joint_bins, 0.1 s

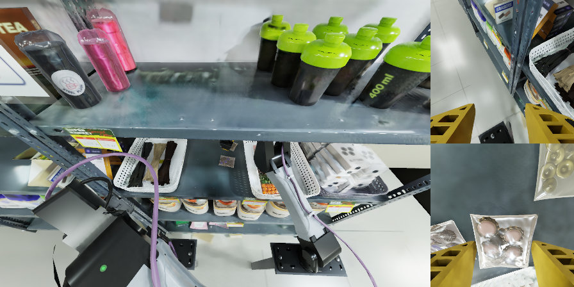R joints 27 156 154 -87 0 -37, 454 3 38, 1 0 -100, 90 -43 1, 55. L joints 58 17 45 -69 -5 0, 57 351 217, 32 70 -64, 88 -47 -6, 48. Camera -40 55 603, 66 3 -75, 3 -100 -1

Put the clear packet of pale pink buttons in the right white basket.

128 128 128 128 128 128 145 128 128 128 128 128 128 132
